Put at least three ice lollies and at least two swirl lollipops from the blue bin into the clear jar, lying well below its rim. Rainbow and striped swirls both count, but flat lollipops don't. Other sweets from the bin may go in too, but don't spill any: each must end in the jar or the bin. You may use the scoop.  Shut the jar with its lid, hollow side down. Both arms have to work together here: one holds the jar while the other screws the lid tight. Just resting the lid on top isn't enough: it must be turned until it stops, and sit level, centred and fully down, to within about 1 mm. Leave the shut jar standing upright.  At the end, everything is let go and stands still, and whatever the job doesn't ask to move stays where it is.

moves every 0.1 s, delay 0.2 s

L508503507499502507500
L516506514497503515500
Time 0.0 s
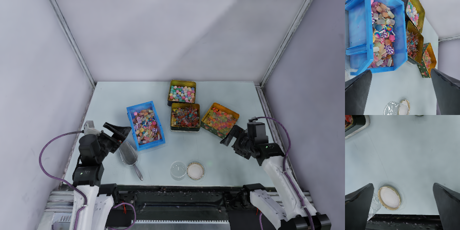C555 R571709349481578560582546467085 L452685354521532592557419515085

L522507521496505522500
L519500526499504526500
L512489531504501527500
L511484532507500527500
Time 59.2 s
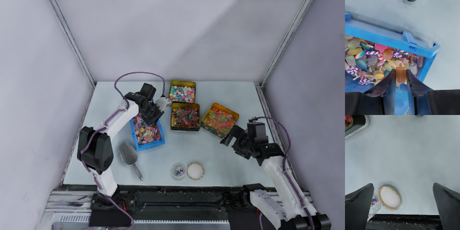C555 R571709349481578560582546467085 L481708376536590523560496420014

L526488463502496501490
L525490463502495501490
L523491465502495500490
L523494466502495500490
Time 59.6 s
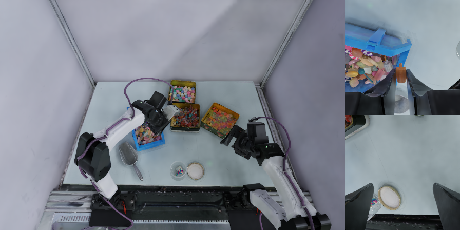C555 R571709349481578560582546467085 L489708363533592521559497420013

L523497467502495499490
L521497472503495499490
L522498471503495499490
L523498471503494498490
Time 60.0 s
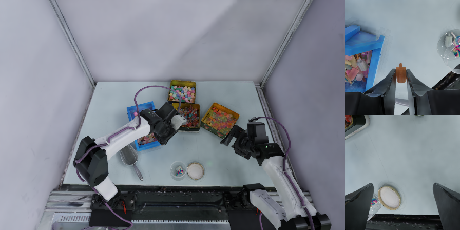C555 R571709349481578560582546467085 L495711351531593519559497419013

L522498474503495498490
L523499471503495498490
L523498473503495497490
L522499474503495497490
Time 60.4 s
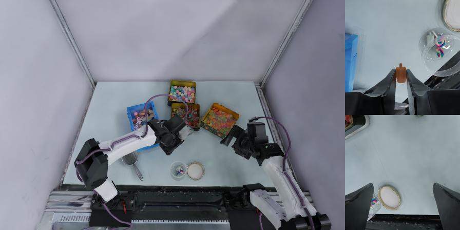C555 R571709349481578560582546467085 L500714343529594519559498420013

L516496483503495497490
L514495488503495497490
L513495490503495498490
L513496489503496498490
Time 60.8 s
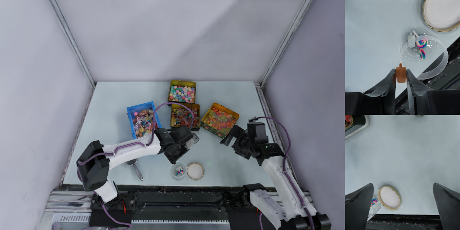C555 R571709349481578560582546467085 L505716334529594519560498420013

L513497488502497498490
L510498491502497499490
L509499493502497499490
L509499493502497500490
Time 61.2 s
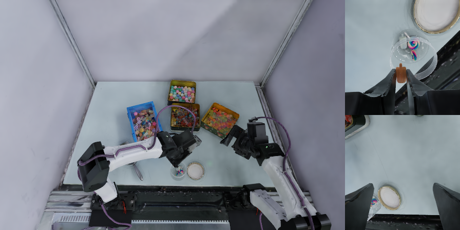C555 R571709349481578560582546467085 L508716330530593520561498421013

L509500492502498500490
L509501492
L507500495
L506499497502497500490
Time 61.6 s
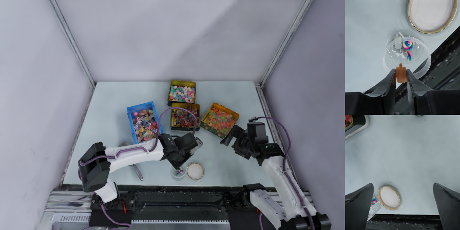C555 R571709349481578560582546467085 L509717328529593520561498421013

L504499500502497500490
L504498500
L504498500
L504498500
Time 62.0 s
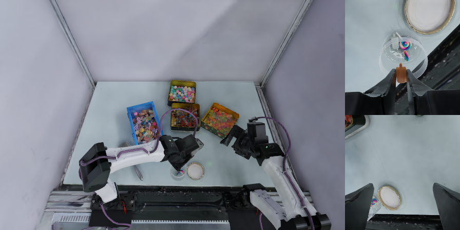C555 R571709349481578560582546467085 L510717327529593520562498421013

L504497500
L504497501
L503496501
L503496501
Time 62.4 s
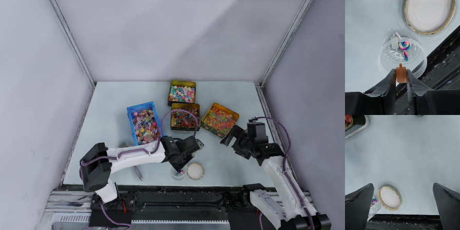C555 R571709349481578560582546467085 L510718327528593522563499422013

L503496501
L503496501
L503496501
L502497501
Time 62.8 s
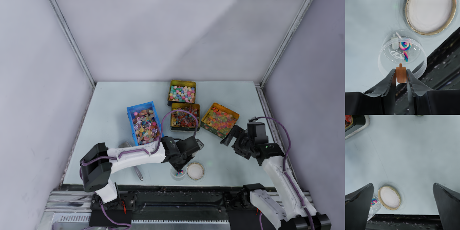C555 R571709349481578560582546467085 L510717327528593523563500423013

hold
hold
hold
hold
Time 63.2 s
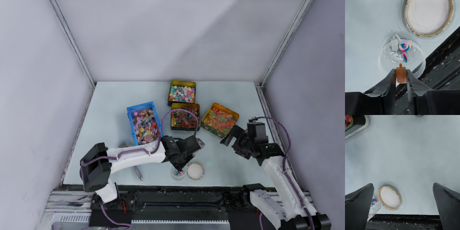C555 R571709349481578560582546467085 L511717327529593523563499423013

L500509500
L500517501
L500525501
L497533501
L495537500
L497536500
L498526500500501500514
